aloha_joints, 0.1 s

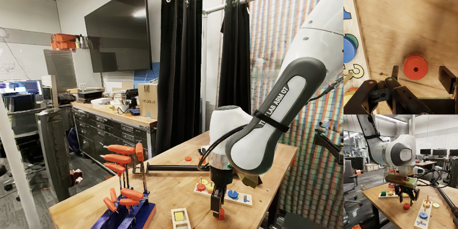R joints 27 -9 -26 -164 -7 156 -10, 361 22 33, 0 1 -100, -30 95 1, 56. Camera 135 456 475, 69 -68 -24, -71 -70 -3
[0.465, -0.163, -0.448, -2.859, -0.129, 2.728, -0.169, 0.69]

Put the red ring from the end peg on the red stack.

[0.435, -0.237, -0.464, -2.715, -0.158, 2.509, -0.220, 0.69]
